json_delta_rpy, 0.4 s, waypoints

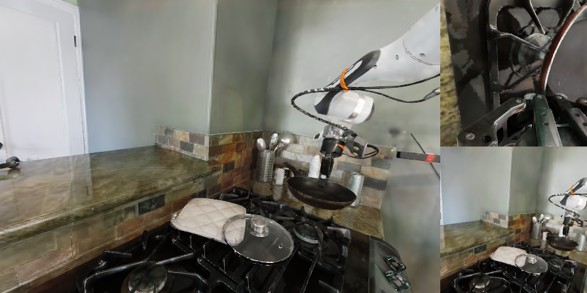R 389 -345 164, 1 46 -89, 1 89 46, 4. Camera 294 402 400, 60 -78 -19, -78 -62 7

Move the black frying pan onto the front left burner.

{"arm": {"position": {"x": 5.1, "y": 155.4, "z": 8.8}, "rotation": {"roll": 0.4, "pitch": 0.4, "yaw": 2.1}, "grip": 0.00}}
